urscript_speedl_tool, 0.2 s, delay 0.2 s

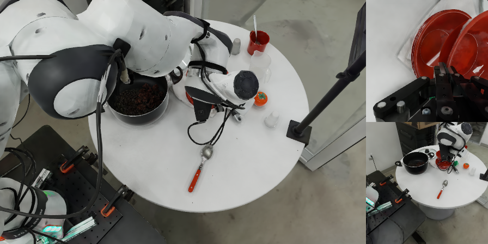R 102 827 520, -14 88 46, -16 -48 86, 3. Camera 956, 0 89 45, 100 0 0

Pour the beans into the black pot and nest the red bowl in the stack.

speedl(in_tool([-0.001, -0.015, 0.031, -0.02, -0.01, -0.01]), a=5)
rq_move(255)
